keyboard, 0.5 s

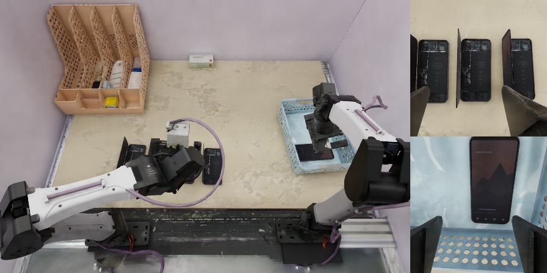R 398 774 419, 43 90 10, 10 7 -99, 88. L -79 709 317, 4 60 80, 100 2 -6, 88. Camera 859, 0 88 48, 100 -1 0

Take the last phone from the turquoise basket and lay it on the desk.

R> f1
